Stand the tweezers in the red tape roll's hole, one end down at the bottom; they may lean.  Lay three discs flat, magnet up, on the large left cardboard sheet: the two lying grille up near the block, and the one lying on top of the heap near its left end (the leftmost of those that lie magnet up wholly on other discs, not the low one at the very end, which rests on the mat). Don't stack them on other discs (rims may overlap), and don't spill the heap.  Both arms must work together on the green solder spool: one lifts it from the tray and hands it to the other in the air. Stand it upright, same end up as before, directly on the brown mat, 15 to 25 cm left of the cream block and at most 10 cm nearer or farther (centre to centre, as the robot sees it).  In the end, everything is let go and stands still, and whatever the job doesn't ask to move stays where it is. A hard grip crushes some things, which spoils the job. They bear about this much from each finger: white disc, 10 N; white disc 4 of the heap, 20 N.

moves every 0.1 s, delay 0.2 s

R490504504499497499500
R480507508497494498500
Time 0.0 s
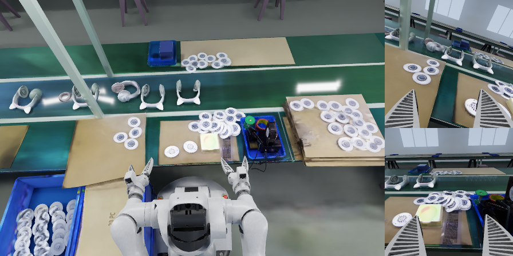C558 R551808394490539591599503510119e540762231 L423811390490540591594475522119e445764228

R471510511496491498500
R467509514497489498500
R466509515497489497500
R467509515497489497494
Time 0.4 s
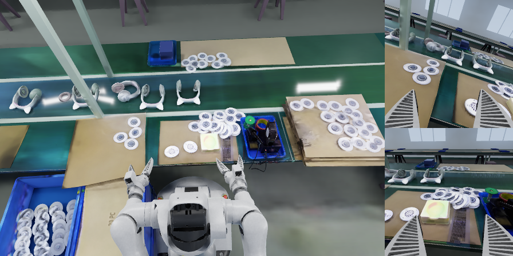C558 R543811396483544588598501519119e544770235 L423811390490540591594475522119e445764228

R467509515497489497494
R467510515496489497500
R468510514496489496500
R469509515497490496500
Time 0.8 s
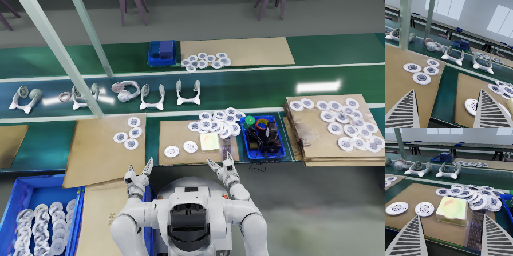C558 R529816401471549582594500533113e553783246 L423811390490540591594475522119e445764228

R469510516497490497500
R470510516497489497495
R469510515497489497495
R467510515496489497500
